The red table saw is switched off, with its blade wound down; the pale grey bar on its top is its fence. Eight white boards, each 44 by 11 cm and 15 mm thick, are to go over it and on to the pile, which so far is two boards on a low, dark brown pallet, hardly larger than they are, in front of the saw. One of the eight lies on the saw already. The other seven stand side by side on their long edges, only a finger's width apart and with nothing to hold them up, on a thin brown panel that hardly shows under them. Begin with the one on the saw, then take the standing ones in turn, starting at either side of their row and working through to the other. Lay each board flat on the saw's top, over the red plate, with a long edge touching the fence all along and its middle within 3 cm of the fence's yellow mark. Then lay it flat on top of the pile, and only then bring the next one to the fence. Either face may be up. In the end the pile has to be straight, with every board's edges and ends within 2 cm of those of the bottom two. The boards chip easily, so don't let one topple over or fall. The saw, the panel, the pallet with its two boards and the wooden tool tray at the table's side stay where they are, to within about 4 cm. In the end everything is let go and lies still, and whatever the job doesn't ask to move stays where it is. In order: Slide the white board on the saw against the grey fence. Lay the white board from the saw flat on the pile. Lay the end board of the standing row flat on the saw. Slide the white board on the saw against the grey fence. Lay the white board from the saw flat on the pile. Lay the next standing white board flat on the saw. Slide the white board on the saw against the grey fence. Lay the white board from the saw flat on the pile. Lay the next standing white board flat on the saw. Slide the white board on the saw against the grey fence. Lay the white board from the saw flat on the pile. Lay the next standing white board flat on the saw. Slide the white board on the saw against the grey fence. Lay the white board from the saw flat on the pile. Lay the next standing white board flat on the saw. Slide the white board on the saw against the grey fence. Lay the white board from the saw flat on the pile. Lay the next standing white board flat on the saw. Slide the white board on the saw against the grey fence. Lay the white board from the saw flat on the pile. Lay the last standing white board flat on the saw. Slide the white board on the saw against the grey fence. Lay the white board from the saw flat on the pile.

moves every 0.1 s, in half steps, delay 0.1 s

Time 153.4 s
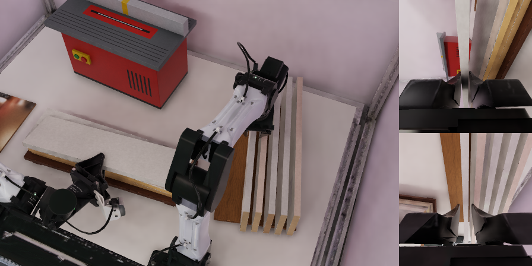C555 R537730414507590544599499486026 L442732393562515577502598479016

L457558512518490518490
L457552512515490517490
L458546514511488514490
L458544514511488514490
L456546514512488516490
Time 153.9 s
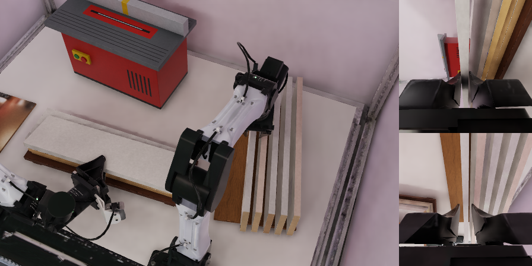C555 R537730414507590544599499486026 L442734393563513577501598482016

L456548514512488516490
L458546514510488515490
L469530510507490510490
L483510506503492501490
L489508505
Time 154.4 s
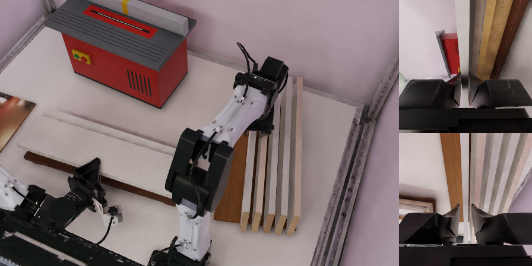C555 R537730414507590544599498486026 L437739394559513580496599487016

L493508503
L496506502
L500506500
L500506500
L500506500
L500506500
L500506500
L500504500
L500506500
L500504500
L500504500
L500504500
L500510500499502503538
L500516500499502503538
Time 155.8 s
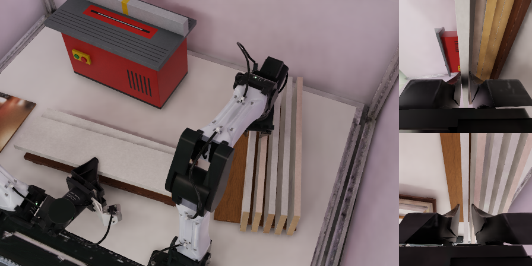C555 R537730414507590544599498486026 L436739394557513581496599487018

L502520499499502503533
L505516497
L508508498
L508502498
L507496488500502500500
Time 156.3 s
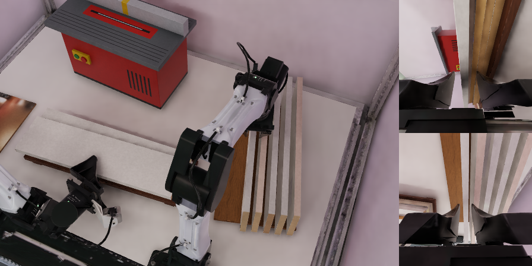C555 R537730414507590544599498486026 L435743395556514582495599487052

L507496477501500502500
L505496455501496502500
L508494434502494504500
L511492435502492504500
L504494449503492505500
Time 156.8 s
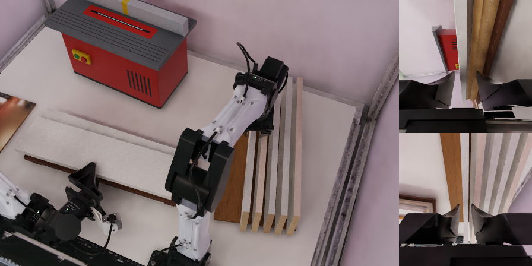C555 R537730414507590544599498486026 L437742386555513582499599485052

L492502479505492511460
L488506497508494512460
L490502503507496510467
L499494498505500506494
L507490501
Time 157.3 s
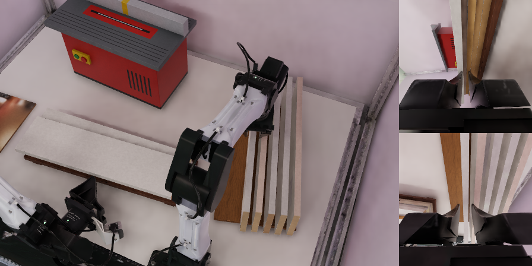C555 R537730414507590544599499486026 L435744384551514585497599486007

L511488504
L514488520
L516490532503500507500
L521488543503500505500
L530484548
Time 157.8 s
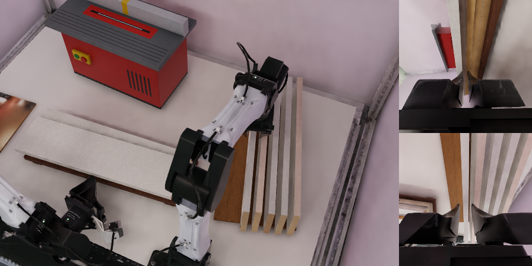C555 R537730414507590544599499486026 L435745387551513585497599487006

L532486544
L533486542500506504500
L532488529500508504500
L527490520500508504500
R500502500498500501500 L523494511501508506500
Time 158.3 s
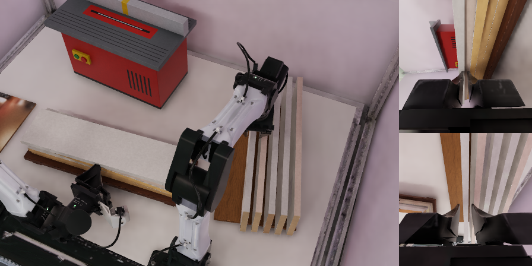C555 R537730414507590544599499486026 L437743394549512586499599487006

R500506500 L521496507499508507500
R501514502495500503500 L519498507500508509500
R501522502493500503500 L516500506500506509500
R499532503493500503500 L513496500500506509500
R500534504493500503500 L512494492500506509500
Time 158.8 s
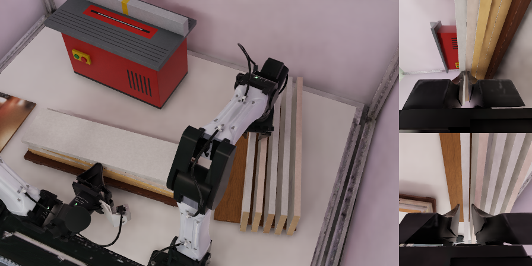C555 R536733414506591540599500486026 L438743394550512586499599487006

R500524504 L510492493502506508500
R501518506 L508488485501506506500
R502514508 L507482479
R503510510 L506480475
R502508513 L506474471
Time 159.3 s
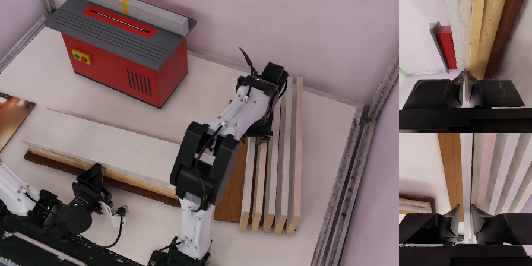C555 R536737413504593537599502486026 L437745394550514586493599488006

R502508513 L508468470498504496500
R502508513 L509462472497502493500
R502508513 L507460472498500492500
R502504514 L507462477498500492500
R502502514 L507464481499500494500
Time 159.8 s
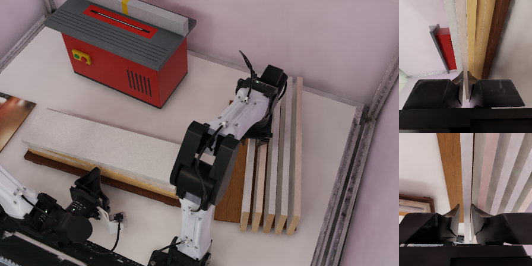C555 R536739413504593537599501486026 L437744391551515585492599487006

R503502512 L506466486499500494500
R503502512 L508464489498500492500
R503502510 L510464489498500492500
R502500508 L512462488500500491500
R503500505 L510466489500500491500
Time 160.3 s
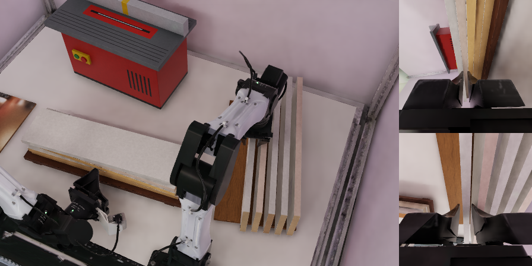C555 R536739414504592538599501486026 L437743390551515585493599487006

L507480492
L501494497
hold
hold
hold
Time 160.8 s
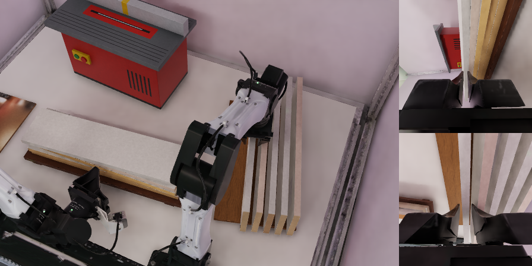C555 R537739414505592539599501486026 L437740389551513585496599487006

R499500498498500501475
R497500499498500501475
R497498499498500501484
R497498499498500501486
R497498499498500501486
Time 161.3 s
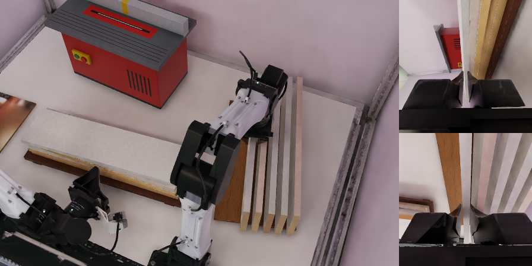C555 R537739414505592539599501486015 L437740389551513585496599487006

R497498499498500501486
R499492503502500499490
R501486506
R502466517509500496490
R503446525516498492490
R499410529524498484490
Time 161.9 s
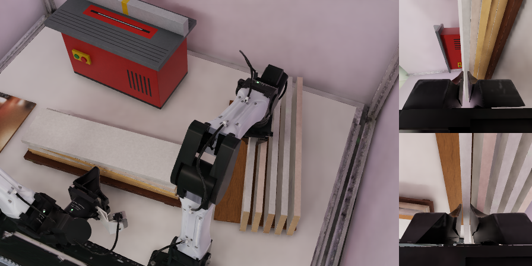C555 R536739414505592538599501486015 L437739389551513585496599487006

R497376535533498477490
R489334532542498467490
R493344528541500469490
R491322522544502463490
R486314518544502459490
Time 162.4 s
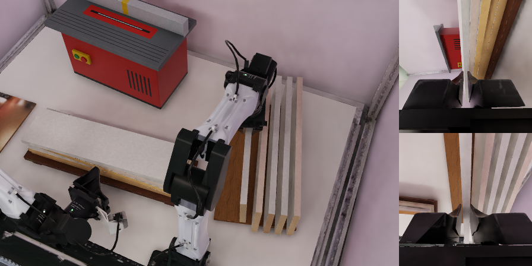C555 R532725417512587547599492488015 L437740389551513585496599487006

R493350512536504465490
R486334509539504461490
R484320508544504457490
R492344506539506461490
R484324508545504456490
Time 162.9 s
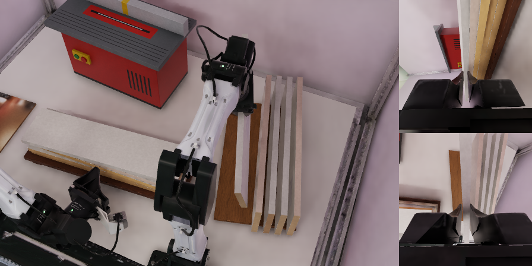C555 R526708418525580555597476490015 L437740389551513585496599487006

R498356505542506467490
R490340503542508458490
R476320505546506453490
R484336503544508459490
R473322504550506456490
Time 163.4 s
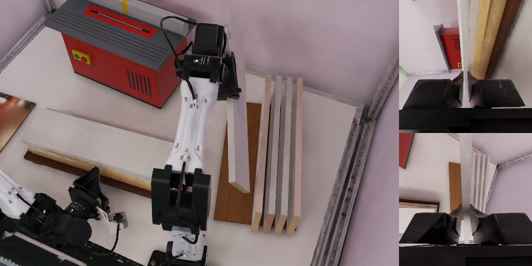C555 R517693420535569563591460492015 L437740389551513585496599487006

R498354496544510468490
R489340496546512458490
R467334500548506452490
R475350499544508459490
R466346503545504456490
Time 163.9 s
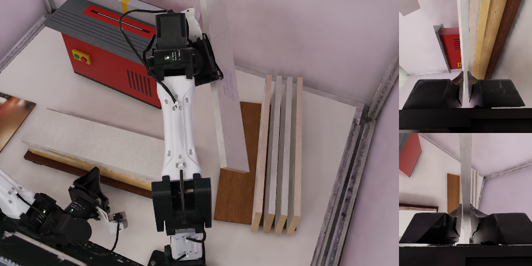C555 R506679422542555572583445493015 L437740389551513585496599487006

R473358509544506459490
R468358516545506454490
R459366522544504459490
R456376528542502462490
R458380527543502464490
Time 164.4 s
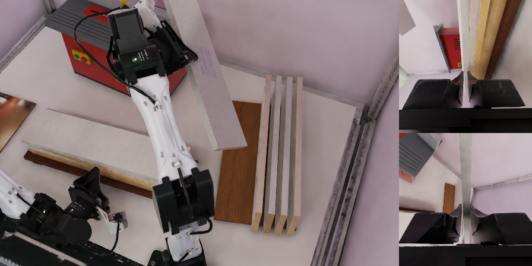C555 R492670426544540580570428497015 L437740389551513585496599487006

R459382526542502467490
R454386529543500468490
R452392530542498471490
R449398533539496475490
R472410520536502483490
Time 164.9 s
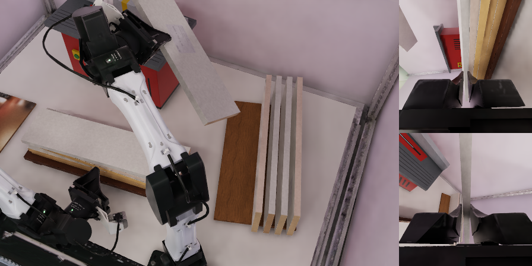C555 R477664434540525588555416499015 L437740389551513585496599487006

R471420523532500484490
R467424525532498484490
R455424531533494482490
R464430522532496487490
R457432525530494488490
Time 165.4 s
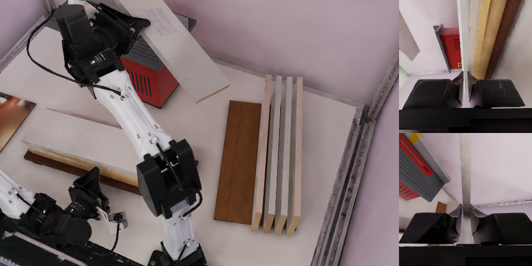C555 R465662442534515593543410499015 L437740389551513585496599487006

R456430528531492490490
R448426534532490489490
R460422524532490493490
R455418526535488494490
R453410527536486496490
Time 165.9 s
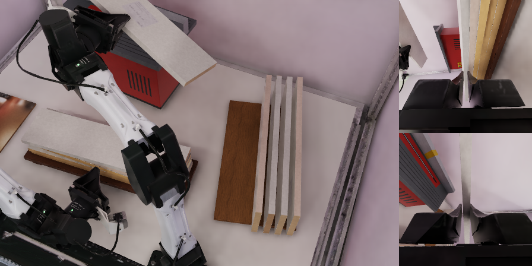C555 R455666449529511595531405502015 L437740389551513585496599487006

R445406533539484494490
R457406525538486500490
R452410525538484500490
R452408525538484502490
R449404531541484502490
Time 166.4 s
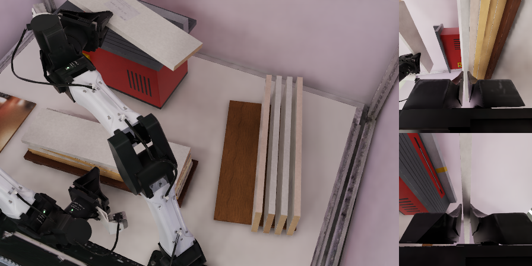C555 R442672458519507598518402503015 L437740389551513585496599487006

R447420532541484502490
R449434527539484503490
R467426514538488506490
R482428504538492510490
R494430496537494513490
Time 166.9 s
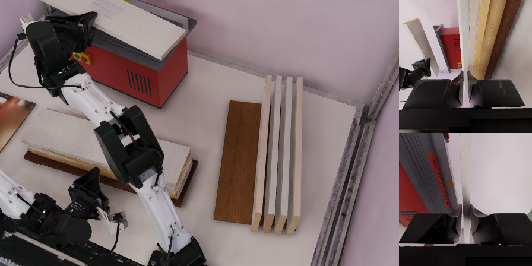C555 R431681467511504599509400503015 L437740389551513585496599487006

R504438489538496515490
R506454488534498515490
R505468491531498514490
R505468491531498514490
R503470492530498512490
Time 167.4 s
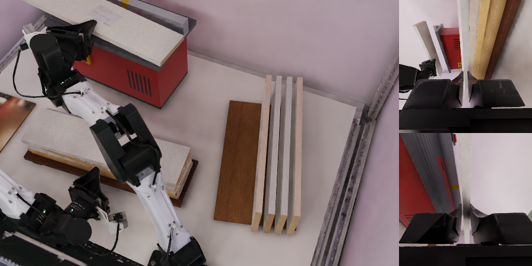C555 R430690467510502599509400501015 L437740389551513585496599487006

R502470490529498510490
R499472494526496508490
R497478495522496505490
R496484495519496502490
R494490496515496499490
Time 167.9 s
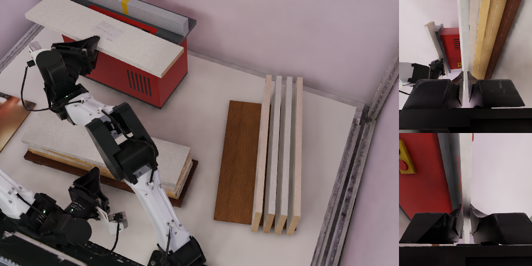C555 R430703468510505599503400504015 L437740389551513585496599487006

R496486495513496500490
R496498497511496499490
R496504497506496499490
R495510498505496497490
R495508498
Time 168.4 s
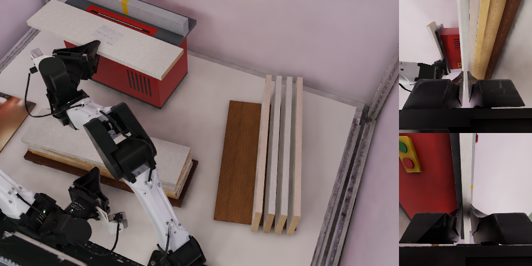C555 R430705468510502600500400502015 L437740389551513585495599487006

R496506497
R496506497502496499536
R496506497500496500536
R495504498500496500532
R495500498
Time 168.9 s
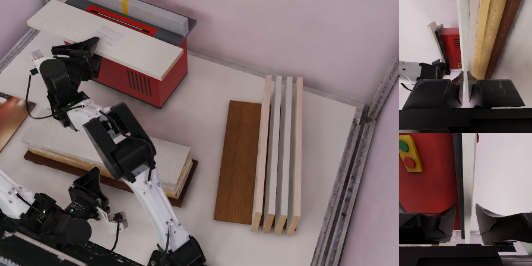C555 R430706468509502600499400502050 L437740389551513585495599487006

R496498497
hold
R500494500
R495486494504502503500
R491480486504504503500
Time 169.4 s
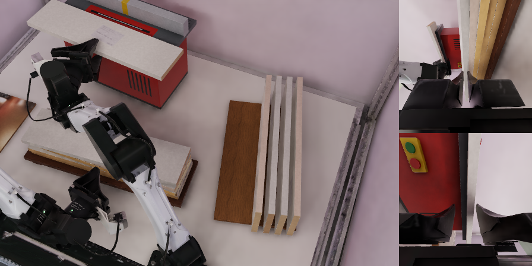C555 R429707467508503600498400503050 L437740389551513585495599487006

R484478476504506503500
R483478473504506503500
R489476472504508503500
R498476477504510503500
R504474480504512503500
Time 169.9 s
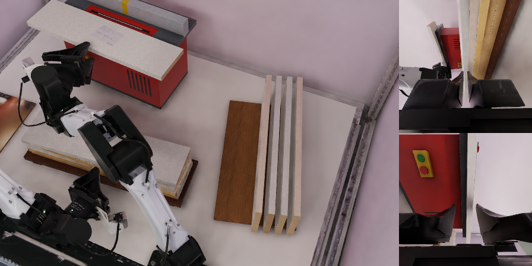C555 R423707463506503600498400503050 L437740389551513585495599487006

R509474487504512503500
R508474485504512503500
R506474484504510503500
R503474483504510503500
R504474485504508503500
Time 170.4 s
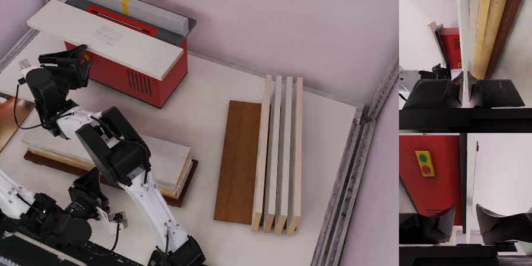C555 R422707461508502600498400502050 L437740389551513585495599487006

R508474489504508503500
R513474494504508503500
R514474498504508503460
R514474498504508503460
R514474498504508503461
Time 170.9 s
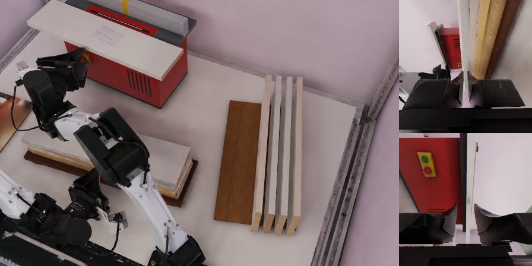C555 R421707460508502600498400502026 L437740389551513585495599487006

R513474498504506503488
R508476498504504503500
R506476499
R504476500
R504478500
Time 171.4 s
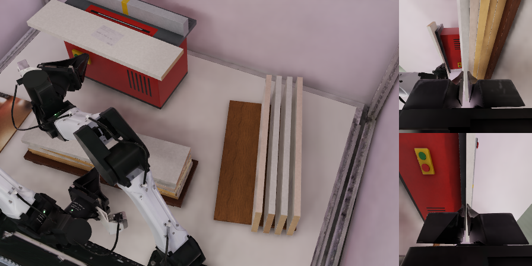C555 R422706460511502599499400502000 L437740389551513585495599487006

R503482501
R503490501
hold
R501508502
R501510502
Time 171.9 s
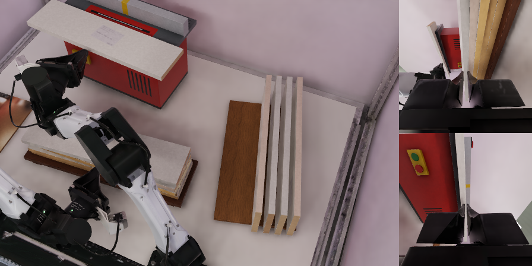C555 R423703459511500599500400500000 L437740389551513585495599487006

R498510501
R498508501
R498508501
R500508500
R498508501
R498508501
R498506501
R498506501
R502506508
R507506514497498499500
R515506531499492498500
R522506545499488498500
R531502560500484500500
R534502566500480500500
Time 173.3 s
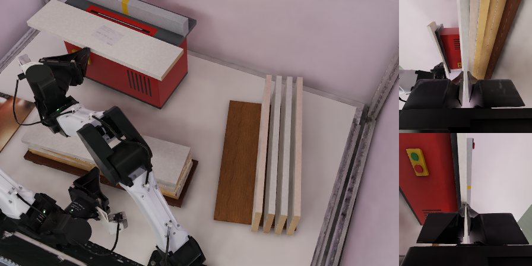C555 R425703464508501600499400501000 L437740389551513585495599487006

R531502565500476500500
R529502566500474500500
R529502559500474500500
R523502553500476500500
R515502540500480500500
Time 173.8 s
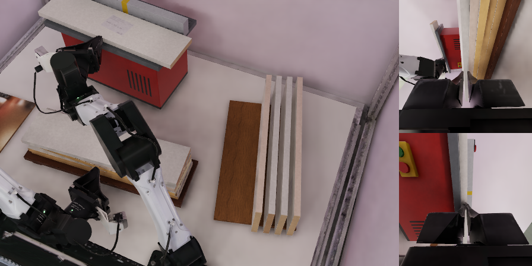C555 R431704474495502600499400502000 L437740389551513585495599487006

R509502529500484500500
R514502524501490502500
R519502522
R525500519
R527500518
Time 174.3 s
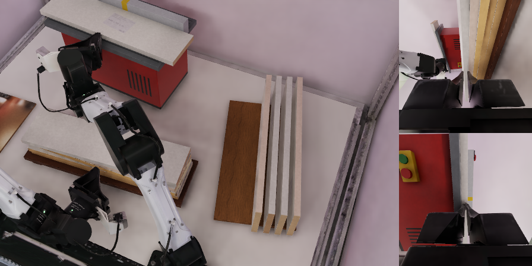C555 R429704476486502599499400502000 L437740389551513585495599487006

R525500510501508502500
R521500503501512502500
R513502481501518502500
R503502461501524502500
R507500432501526502500
R514500409501522502500
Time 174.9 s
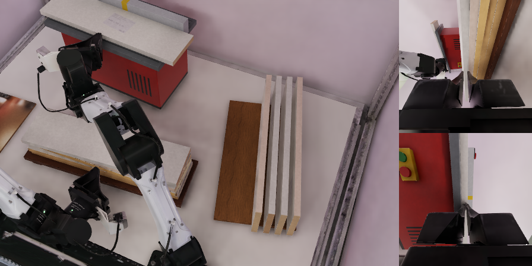C555 R431705474493503600498400503000 L437740389551513585495599487006

R505492418504512503500
R521486423504502505540
R540480430506494508540
R550484429505490506540
R555472434509482509521 L499492503
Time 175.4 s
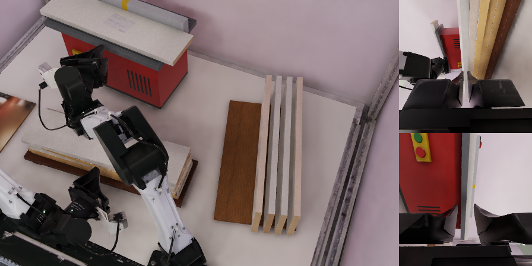C555 R436708459495507600494400507041 L437740389551513585495599487006

R558464445512478512517 L497486504500502500500
R566474448511476510509 L495478504
R568482452509474509500 L489462514499506498500
R562484453508470507500 L490440520498508492500
R558484454507468505500 L486426527497510488500
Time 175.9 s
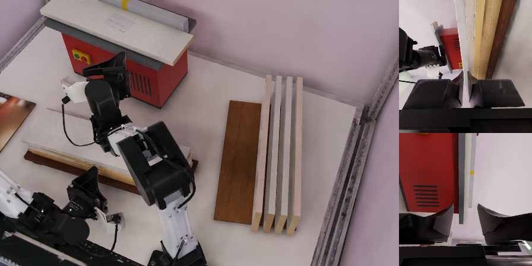C555 R453705449485505599496400504058 L435739390553514584489599490006

R560486458507468505500 L488414535498512486509
R558488463507466505500 L487412546498512486509
R557492466506466504500 L483412557498514487507
R557496475505466502500 L483414561500518487500
R553498481505466502500 L485420565501520488500
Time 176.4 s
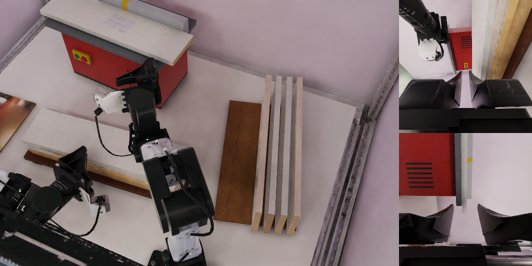C555 R471703443474503596498400502058 L430726399558512580492599490015

R551502487503466501500 L484426568504524489500
R541506502503468501500 L487432570504524489511
R531506514503470501500 L487436570505526491511
R526506525503470501500 L490440571505528491508
R507508523502476499500 L499456545504524494500
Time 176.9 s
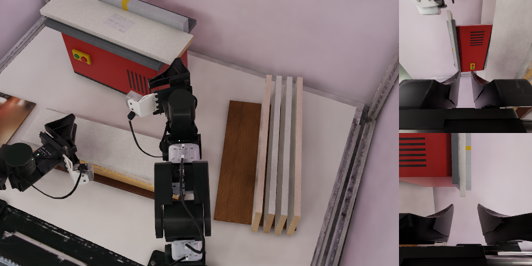C555 R486704444464502593499400502058 L423715415564509576496600492026

R496500533503480501500 L503466543505528496507
R483492539504484500500 L505474547506530499507
R488490553506486499500 L495472564506530499506
R489496541504490500500 L497470548505522496500
R488500535504492500500 L506466539505528493500
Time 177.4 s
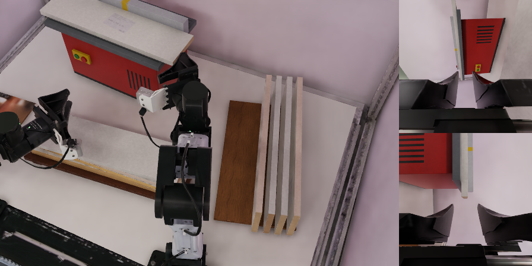C555 R488704450458503591499400502058 L419711427569508572495600494032

R482500531504494500500 L510470544506532495500
R475496541504496500500 L503466565506530495500
R478498533 L501464548507524492500
R478500528 L516456539508530489510
R472502525 L524450546510532489510
